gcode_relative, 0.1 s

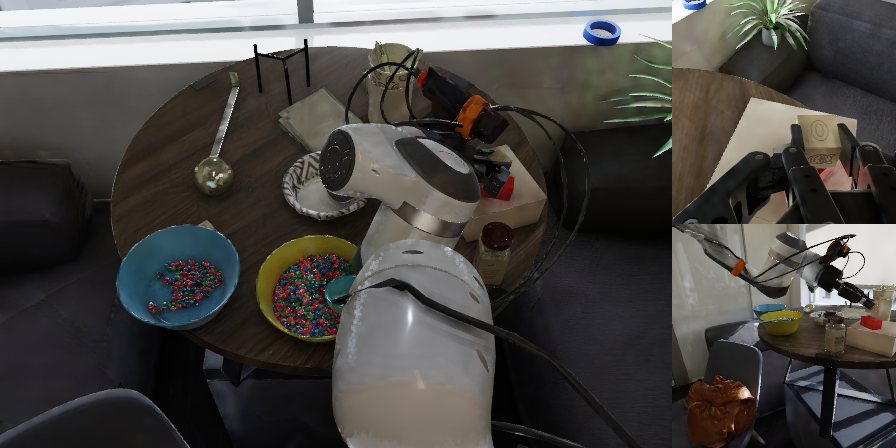R 586 -526 134, 8 -86 -51, -99 -11 1, 30. Camera 144 -2 779, 55 -31 -78, -50 -87 -1

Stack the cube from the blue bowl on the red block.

G91 G1 X0.1 Y0.1 Z-0.9 A0.0 B0.0 C0.0 S0.0
